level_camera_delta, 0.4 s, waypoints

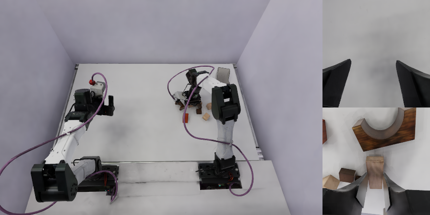R 223 918 589, -12 99 -3, -29 0 96, 30. L -273 786 477, 19 61 77, 98 -5 -20, 91. Camera 940, 2 86 52, 100 -3 0

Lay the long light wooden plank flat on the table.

R488443490499501499470 L500500500500500500500
